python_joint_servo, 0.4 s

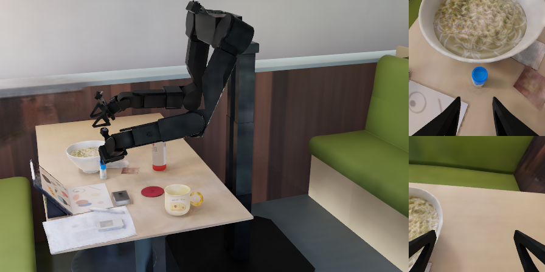R joints -6 8 0 -87 1 1 35, 613 -270 177, 85 -9 -52, -1 -99 16, 99. L joints 30 -10 -27 53 4 -50 -27, 599 36 95, 27 -62 -73, -93 -38 -2, 41. Torso joints 0. Base. Camera 793 1914 879, -29 -89 -34, -95 31 0
right.servo_j([-0.111, 0.142, -0.004, -1.510, 0.019, 0.011, 0.605])
right.gripper.move(0.099)
left.servo_j([0.516, -0.166, -0.475, 0.931, 0.078, -0.876, -0.465])
left.gripper.move(0.041)
torso.move(0.000)
base.move(0.000, 0.000, 0.000)

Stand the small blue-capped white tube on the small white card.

left.servo_j([0.571, -0.104, -0.536, 0.759, -0.005, -0.828, -0.330])
left.gripper.move(0.042)
base.move(0.000, 0.000, -0.001)
